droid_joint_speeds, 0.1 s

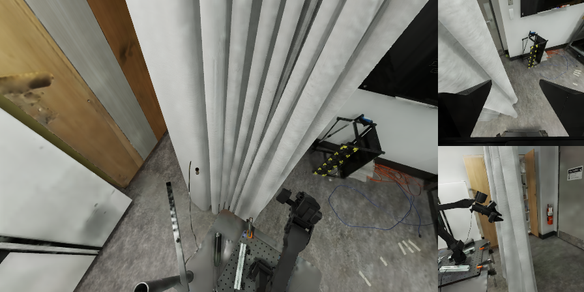R joints 0 67 67 -35 -3 7, 356 11 285, 81 6 -59, -2 -99 -13, 86. Camera -38 193 1127, 43 28 -86, 54 -84 0

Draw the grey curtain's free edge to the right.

[-0.06, -0.09, -0.47, 0.68, -0.28, 0.42, 0.00]
